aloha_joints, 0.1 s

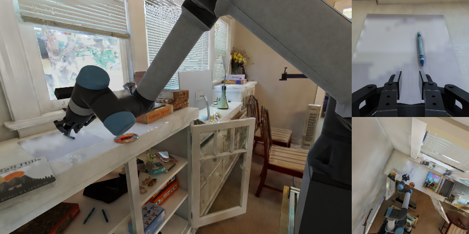R joints -168 -40 90 -187 -101 10, 786 263 61, 75 -3 -67, -4 -100 0, 24. Camera 134 534 270, 54 -79 -28, -83 -56 -4
[-2.925, -0.698, 1.568, -3.267, -1.759, 0.169, 0.28]

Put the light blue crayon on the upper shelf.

[-2.994, -0.641, 1.409, -3.174, -1.675, 0.094, 0.28]
